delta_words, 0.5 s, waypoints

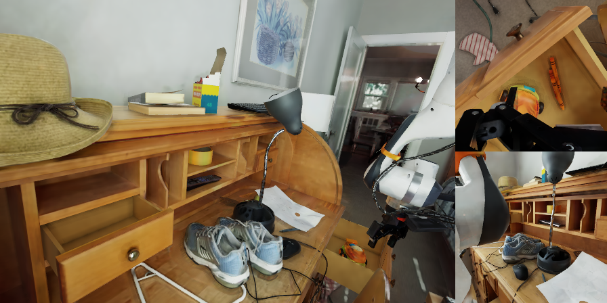R 612 487 681, -8 100 5, -97 -7 -25, 89. Camera 669, 3 27 96, 99 -11 0

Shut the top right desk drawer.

R right 57 down 9 near 62 tipaway 6 ccw 31 tipleft 8 close 1
